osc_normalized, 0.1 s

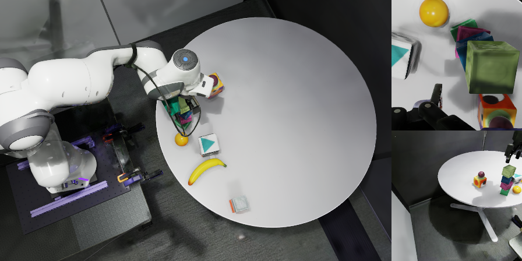R 495 28 249, 0 3 -100, -10 100 3, 88. Camera 346 -398 1423, 11 25 -96, 92 -39 0

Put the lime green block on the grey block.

[-0.003, 0.017, -0.008, 0.000, 0.000, 0.000, -1.00]
